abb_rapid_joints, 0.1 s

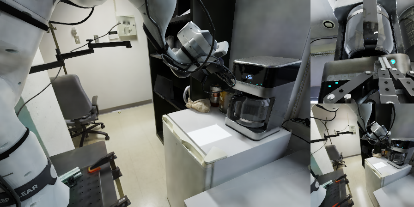R joints 7 36 3 -94 -60 161 74, 804 131 268, 65 -15 -74, 23 97 0, 0. Camera 216 -391 510, 32 85 -41, 92 -39 -8
MoveAbsJ [7.0,36.1,2.7,-94.3,-59.6,161.0,74.5], vmax, fine, tool0;
g_MoveTo 0.5;

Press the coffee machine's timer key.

MoveAbsJ [6.3,38.1,3.6,-91.4,-58.1,160.2,72.3], vmax, fine, tool0;
g_MoveTo 0.1;
